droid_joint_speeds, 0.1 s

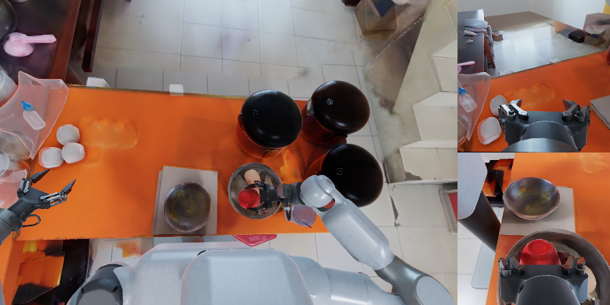R joints -4 -13 -38 135 39 -21 -61, 236 -187 152, -1 54 -84, 100 4 1, 78. L joints 134 -49 -114 -123 -53 34 48, 299 454 258, 77 -30 -56, -37 -93 -3, 89. Camera 154 25 1076, 28 -14 -95, -1 -99 15

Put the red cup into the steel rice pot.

[-0.03, -0.01, -0.05, -0.01, 0.01, 0.06, 0.06, 0.00, 0.00, 0.00, 0.00, 0.00, 0.00, 0.00, 0.00, 0.00]
